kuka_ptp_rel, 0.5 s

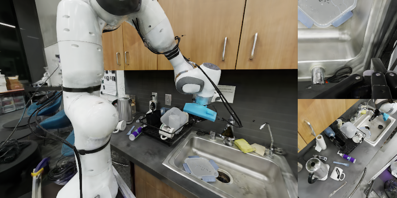R joints 1 2 -17 -138 41 147 -65, 528 -103 340, 31 27 -91, -29 94 18, 0. Camera -97 -399 638, 65 72 -24, 74 -67 -1

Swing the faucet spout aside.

PTP_REL {A1 -1.05, A2 3.73, A3 0.42, A4 1.59, A5 8.58, A6 6.41, A7 -9.27}
